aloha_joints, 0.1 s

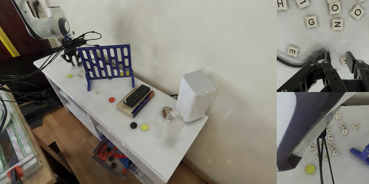R joints 19 47 14 -114 -29 157 -37, 468 330 38, -1 0 -100, -100 -4 1, 34. Camera 182 -579 569, 50 51 -70, 70 -71 -3
[0.325, 0.819, 0.238, -1.989, -0.499, 2.746, -0.646, 0.38]

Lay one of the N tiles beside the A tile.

[0.256, 0.776, 0.226, -2.074, -0.521, 2.792, -0.716, 0.37]
